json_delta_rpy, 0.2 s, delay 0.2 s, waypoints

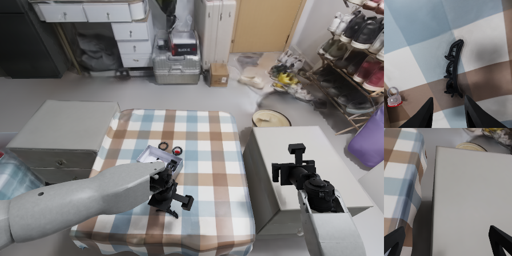R 537 -294 186, 81 -8 -58, 1 -99 15, 89. L 434 147 69, 1 -1 -100, -94 33 -2, 33. Base. Camera 157 57 783, 68 0 -73, 1 -100 2

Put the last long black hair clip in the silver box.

{"right": {"position": {"x": 0.3, "y": 0.0, "z": 0.0}, "rotation": {"roll": 0.1, "pitch": 0.3, "yaw": 0.0}}, "left": {"position": {"x": -2.8, "y": 2.2, "z": -9.6}, "rotation": {"roll": -0.3, "pitch": 0.3, "yaw": -0.6}}, "base": {"forward": -0.1, "left": 0.0, "turn_left": 0.0}}
